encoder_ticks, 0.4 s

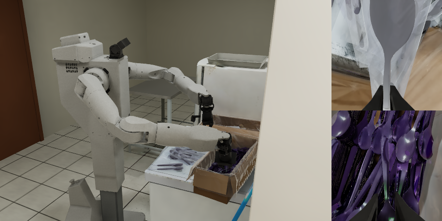R joints -68 -44 73 57 -13 -11 71, 760 -304 129, 11 42 -90, 99 -10 7, 21. L joints 80 32 -92 -85 -20 -31 85, 648 92 159, 8 15 -99, -9 99 14, 8. Torso joints -168. Base. Head 6 55. Camera 688 -1645 917, -17 92 -34, 98 18 0
1276,1552,2882,2692,1897,1928,2857,21,2955,2417,1006,1081,1823,1695,3021,8,-168,0,0,2048,2113,2672

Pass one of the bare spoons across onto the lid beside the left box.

1281,1562,2885,2680,1897,1932,2849,21,2964,2452,1017,1092,1827,1670,3007,1,-168,0,0,2048,2113,2673
